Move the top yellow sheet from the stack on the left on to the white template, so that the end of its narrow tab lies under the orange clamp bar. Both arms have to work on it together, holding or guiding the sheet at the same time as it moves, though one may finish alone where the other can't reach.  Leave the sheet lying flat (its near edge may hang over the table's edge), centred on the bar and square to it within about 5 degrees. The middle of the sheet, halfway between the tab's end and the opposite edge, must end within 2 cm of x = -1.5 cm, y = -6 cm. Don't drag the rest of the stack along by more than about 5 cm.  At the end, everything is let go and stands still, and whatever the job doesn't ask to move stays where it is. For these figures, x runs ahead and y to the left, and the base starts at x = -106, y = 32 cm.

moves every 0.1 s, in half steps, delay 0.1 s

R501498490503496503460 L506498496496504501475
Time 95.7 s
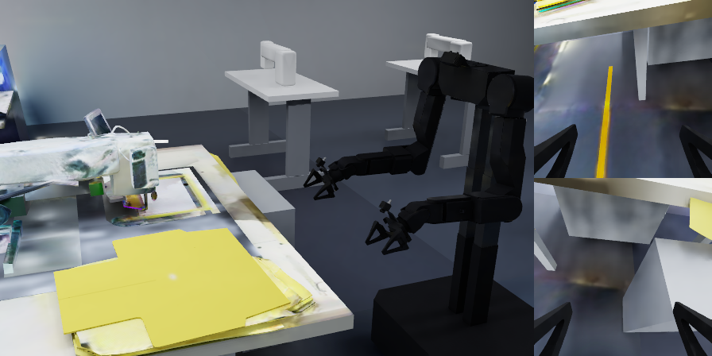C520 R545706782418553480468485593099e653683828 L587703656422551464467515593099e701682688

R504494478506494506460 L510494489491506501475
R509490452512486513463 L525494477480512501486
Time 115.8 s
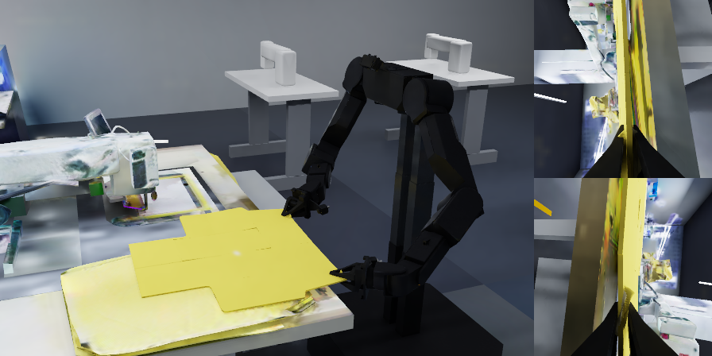C520 R517691690435521427485402484009e550673802 L546694600405507531506600498008e644653628

R508502548 L513498547
R511506570 L518496568
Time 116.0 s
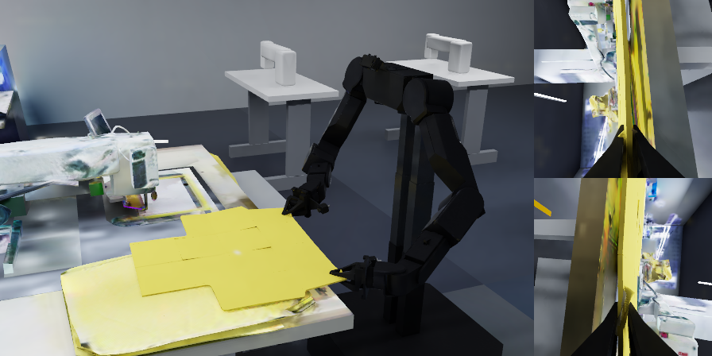C520 R518691691435521427486402485009e550673803 L546694600405507530506600498008e644653628

R507504551 L515494552
R506502549 L513490552499502502493
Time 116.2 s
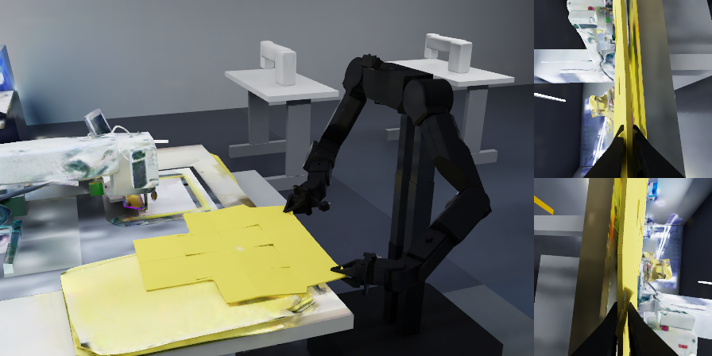C520 R519692699435522427485402484009e552672810 L548695608405507530507600499008e650654630

R506492553 L513488558
R509496571 L521490578
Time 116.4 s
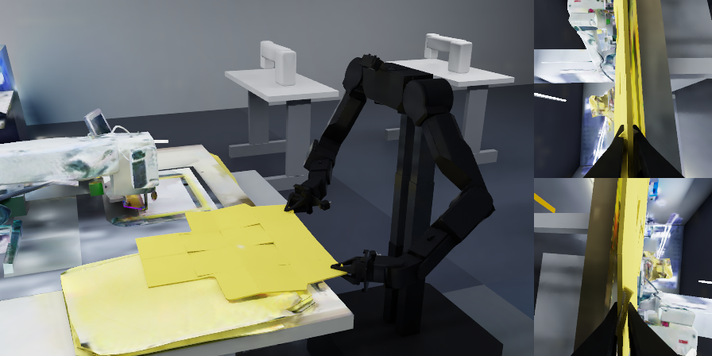C520 R520692702435521427486402484009e553671815 L549695612404507528507600499008e653654631

R512504574 L518488581
R506496572 L514484579
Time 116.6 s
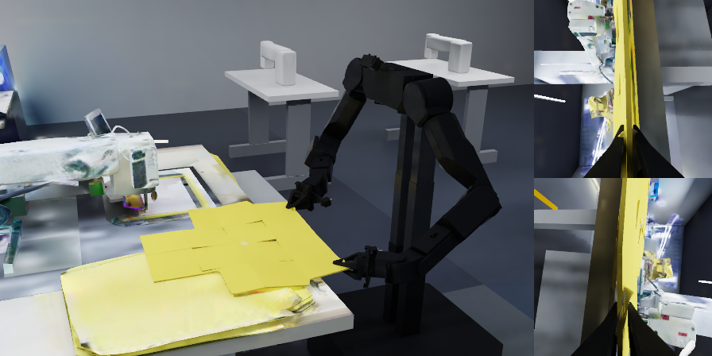C520 R522693710435522427485402484009e554670822 L551695619404507529507600498008e657654633

R503494573 L514486579
R503496575 L513490581501502503493
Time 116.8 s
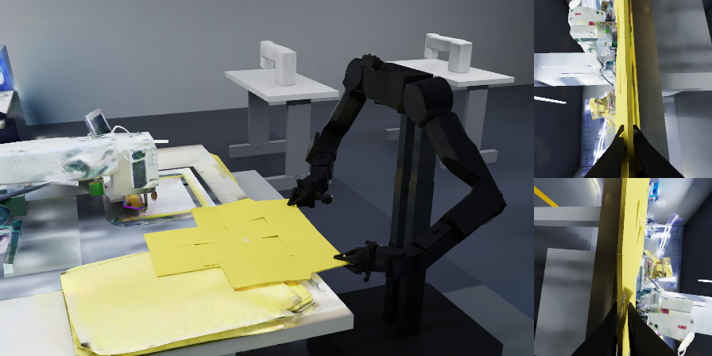C520 R523693716436522427486402484009e555667828 L552694626405507529507600498008e661653634

R500498577500500500493 L513492581
R500500578 L513490581
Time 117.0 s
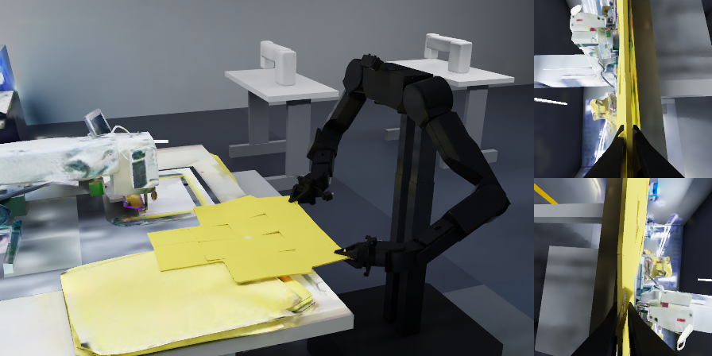C520 R524692722436522427486402484009e556665833 L553694631404507529507600497008e663653636

R500500578 L511490582
R498500578 L509488582501502504493
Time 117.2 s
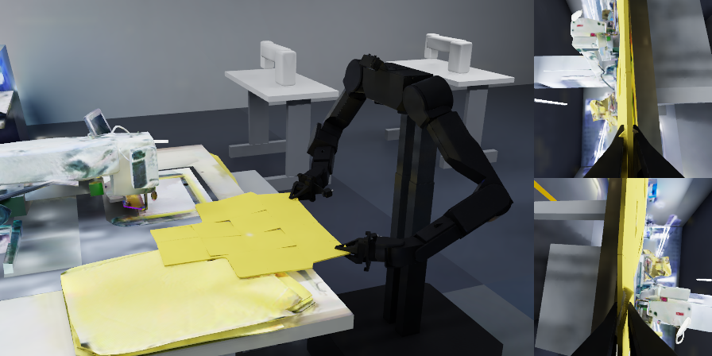C520 R525692731436521426486402484009e558661841 L554694641404507528507600497008e666654638

R497500580 L511488582
R494502551 L508490554
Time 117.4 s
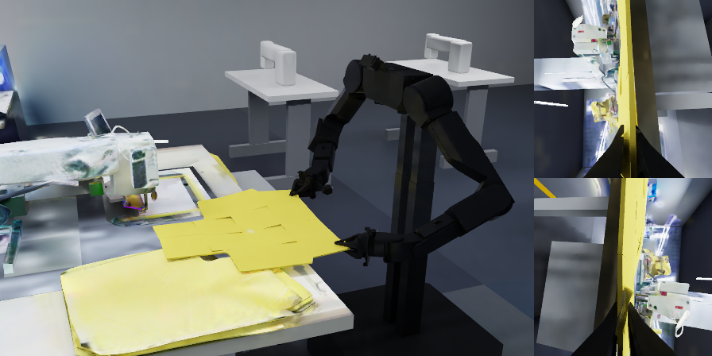C520 R526692738436521426487402484009e559657847 L555694648404507528506600497008e668655640

R493504550 L506490553
R490496558 L503494563501500503493
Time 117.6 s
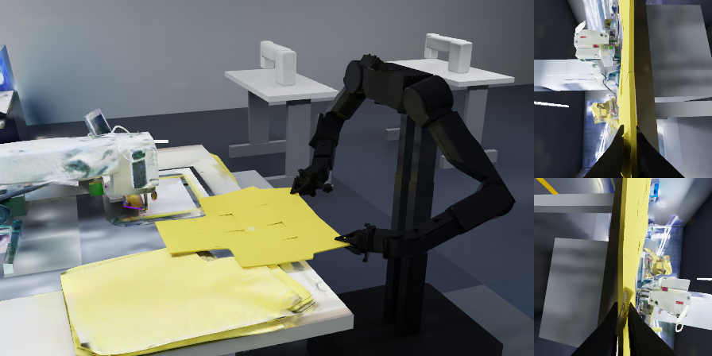C520 R526693743436521426487402484009e560653851 L556694653404506529506600497008e669656643

R489504583502502501493 L504490584
R490508558 L504494561
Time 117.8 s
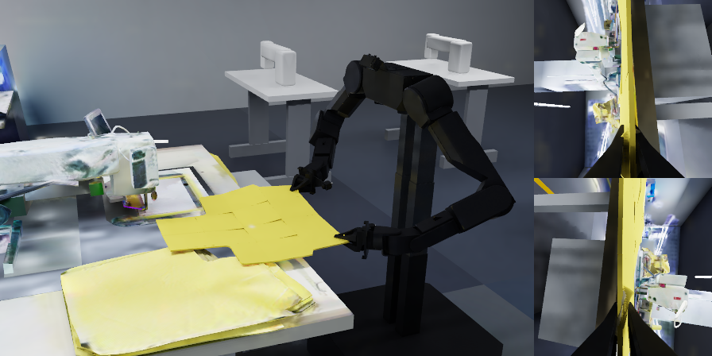C520 R526692749437520425487402485009e561650854 L556694659404506528505600497008e670657644

R486508550 L499488555
R481502559 L494490564
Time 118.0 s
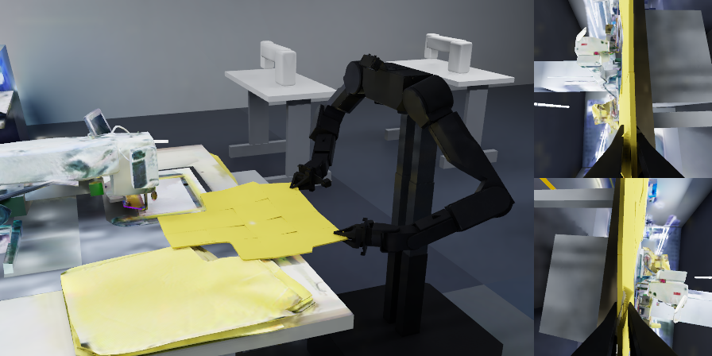C520 R526691754437520425487402485009e562646859 L556694664404506528505600498008e671659647

R479510582 L491488586
R483514560 L494488564
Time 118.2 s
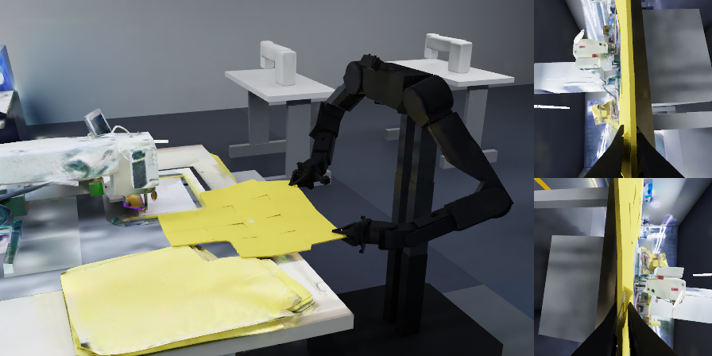C520 R526690757437518425487402487009e562644860 L555695667404506528506600496008e671660648

R477510553 L489486555
R468504559 L482490562
